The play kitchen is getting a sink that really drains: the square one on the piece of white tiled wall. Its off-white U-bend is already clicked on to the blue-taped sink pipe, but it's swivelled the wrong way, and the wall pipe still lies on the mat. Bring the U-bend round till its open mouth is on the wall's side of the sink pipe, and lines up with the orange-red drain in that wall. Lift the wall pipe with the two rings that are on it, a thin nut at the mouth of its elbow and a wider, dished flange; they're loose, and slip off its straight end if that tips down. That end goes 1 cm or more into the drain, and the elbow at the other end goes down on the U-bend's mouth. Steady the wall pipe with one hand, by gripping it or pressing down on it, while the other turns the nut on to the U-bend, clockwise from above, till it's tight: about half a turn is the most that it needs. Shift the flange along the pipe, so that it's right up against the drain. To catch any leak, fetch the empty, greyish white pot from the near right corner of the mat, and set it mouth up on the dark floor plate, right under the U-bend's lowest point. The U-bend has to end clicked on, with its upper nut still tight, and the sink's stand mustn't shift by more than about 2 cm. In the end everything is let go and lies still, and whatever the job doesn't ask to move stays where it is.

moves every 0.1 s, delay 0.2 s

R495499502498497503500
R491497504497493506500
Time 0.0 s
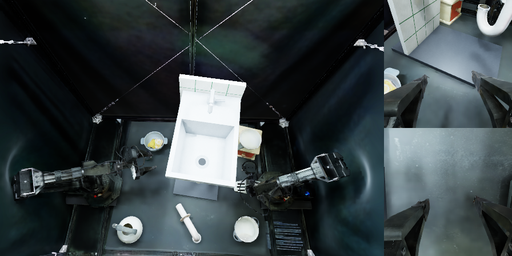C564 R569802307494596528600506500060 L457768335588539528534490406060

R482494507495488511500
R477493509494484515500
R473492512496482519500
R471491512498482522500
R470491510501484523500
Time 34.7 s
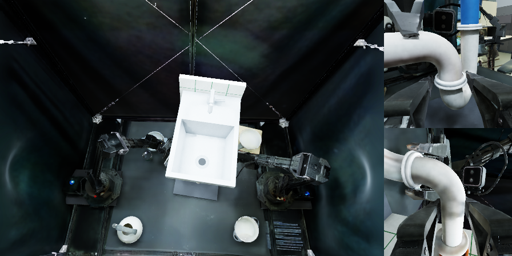C564 R500757342404526514474403500029 L506767329583485446445503416043

L502502503
L502503503
L502502502
L501502502
L501502502
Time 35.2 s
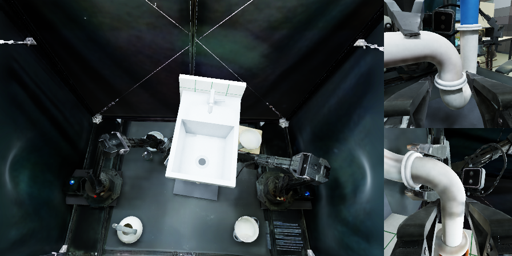C564 R500757342404526514474403500029 L506768329582484445445503417043

L500502502
L500502501
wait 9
L500501501500500501518
L500501501500500501518
L500500501501500500515
L499494500
L499494500
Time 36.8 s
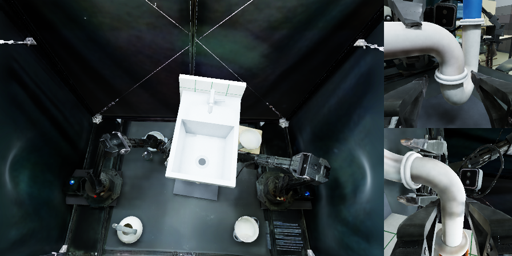C564 R500757342404526514474403500029 L507770329583486445445501416059

L499494500
L500495499
L500495500500496499500
L500496500501491499500
L500496499501484499500
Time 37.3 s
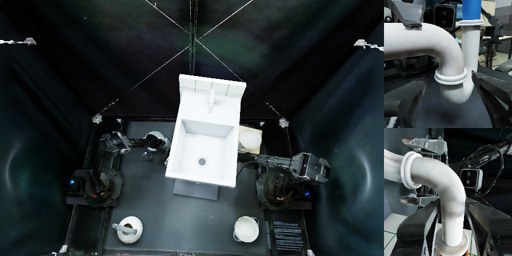C564 R500757342404526514474403500029 L506769329583485446446501416059

L499497498501480500500
L500497495500476500500
L500498497500473500500
L501499497499471500500
L501500497499471501500
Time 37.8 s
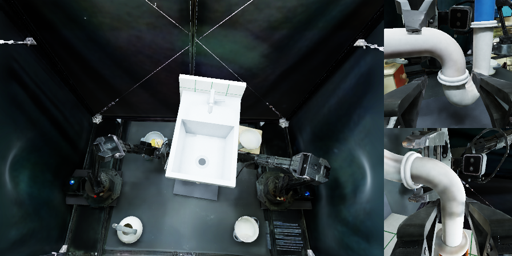C564 R500757342404526514474403500029 L506768332596485476476503403059

L500500498499471501500
L499500498499471501500
L499501499499470500500
L499502498499470500500
L499502498499470500500
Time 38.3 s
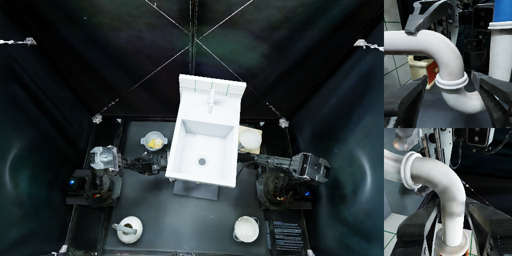C564 R500757342404526514474403500029 L506768333596484522522503403059

L501502499499470500500
L501503500499472500500
L502502500499474500500
L502502500499479500500
L503502499499482500500
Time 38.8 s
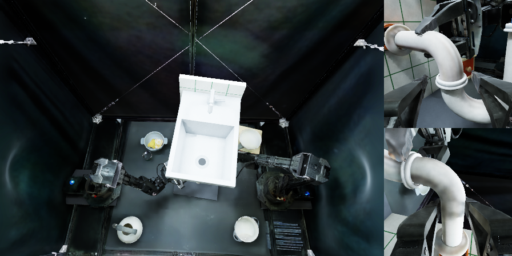C564 R500757342404526514474403500029 L504767334577484562563503422059

L503502497500487500500
L503501496500491500500
L503502495500496500500
L504501495
L504501494
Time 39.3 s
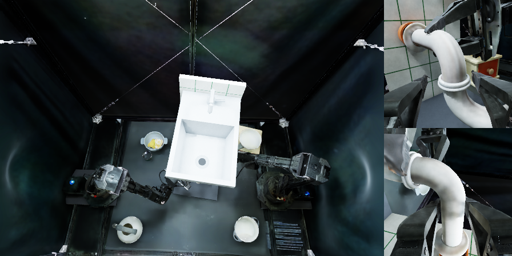C564 R500757342404526514474403500029 L503767335562485577578502437059

L505501494
L505501494
L504501494
L502501496
hold
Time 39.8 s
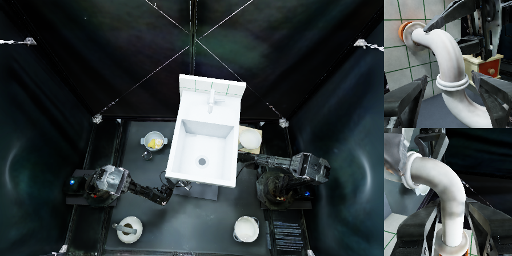C564 R500757342404526514474403500029 L504768334562485577578502437059

hold
hold
hold
L500499500500500500460
L500499500500500500460
L500500500500500500460
